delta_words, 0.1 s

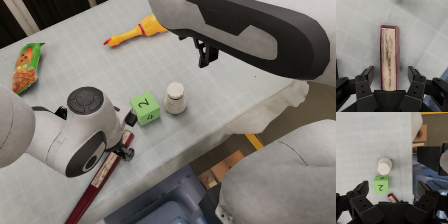R 54 516 405, 0 100 -2, 48 -2 -88, 85. L -159 799 251, 1 100 0, 87 -1 -49, 58. Camera 826, -1 90 43, 100 1 0

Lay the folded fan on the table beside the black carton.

L left 1 tipaway 0
